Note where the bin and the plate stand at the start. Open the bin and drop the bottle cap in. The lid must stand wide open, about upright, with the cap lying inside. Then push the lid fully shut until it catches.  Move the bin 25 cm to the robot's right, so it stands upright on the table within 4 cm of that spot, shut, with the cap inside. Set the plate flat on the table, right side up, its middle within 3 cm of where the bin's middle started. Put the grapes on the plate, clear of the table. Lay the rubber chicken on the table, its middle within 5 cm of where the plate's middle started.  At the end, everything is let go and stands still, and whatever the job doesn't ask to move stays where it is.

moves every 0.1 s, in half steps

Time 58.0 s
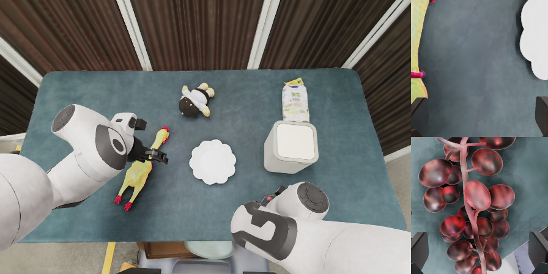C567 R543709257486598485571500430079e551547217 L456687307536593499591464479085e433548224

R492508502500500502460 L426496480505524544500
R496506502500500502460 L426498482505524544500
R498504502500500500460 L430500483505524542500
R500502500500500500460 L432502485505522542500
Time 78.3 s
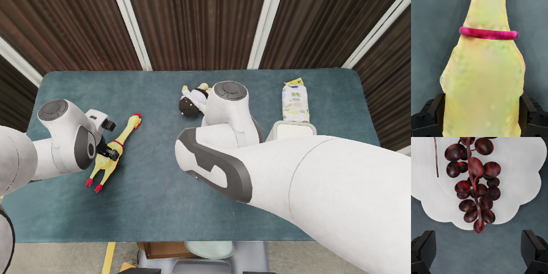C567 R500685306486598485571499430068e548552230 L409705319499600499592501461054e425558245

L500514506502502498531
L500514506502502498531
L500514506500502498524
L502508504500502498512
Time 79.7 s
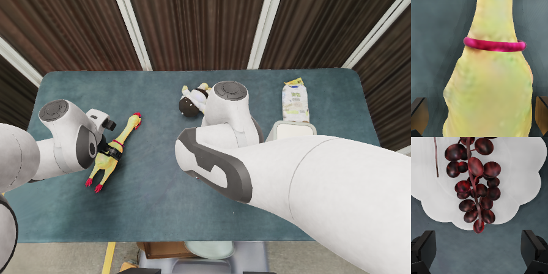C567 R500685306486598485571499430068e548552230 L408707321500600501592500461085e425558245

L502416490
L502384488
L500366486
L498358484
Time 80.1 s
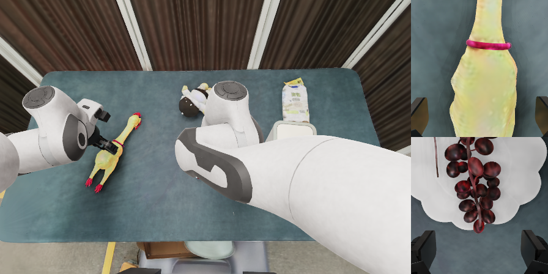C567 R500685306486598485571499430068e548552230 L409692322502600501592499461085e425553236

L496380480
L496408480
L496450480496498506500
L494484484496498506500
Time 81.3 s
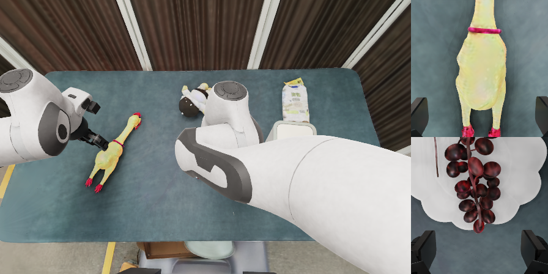C567 R500685306486598485571499430068e548552230 L409677320500600500592500460085e426548224

L500504502
hold
L500500504
L500498506
L500498506
L500498506
L500498504
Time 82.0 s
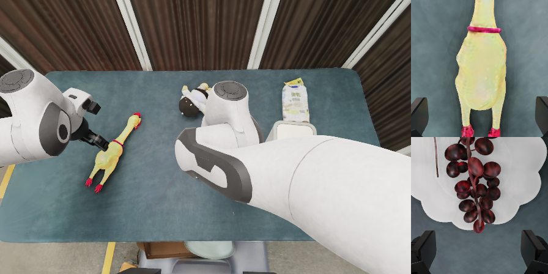C567 R500685306486598485571499430068e548552230 L409677320500600500592500460085e426548224

L500498504
hold
hold
hold
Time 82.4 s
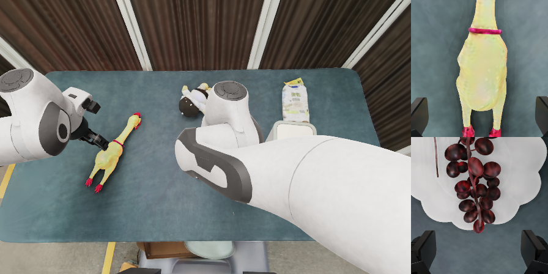C567 R500685306486598485571499430068e548552230 L409677320500600500592500460085e426548224

hold
hold
hold
hold
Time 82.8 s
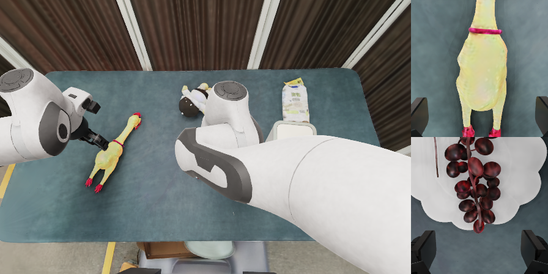C567 R500685306486598485571499430068e548552230 L409677320500600500592500460085e426548224

hold
hold
hold
hold
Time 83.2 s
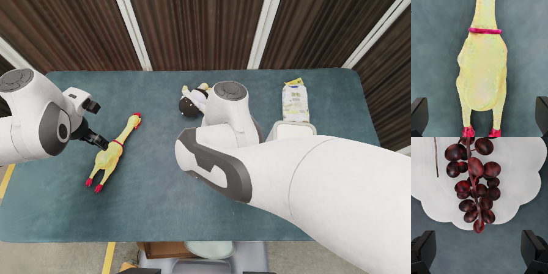C567 R500685306486598485571499430068e548552230 L409677320500600500592500460085e426548224

done
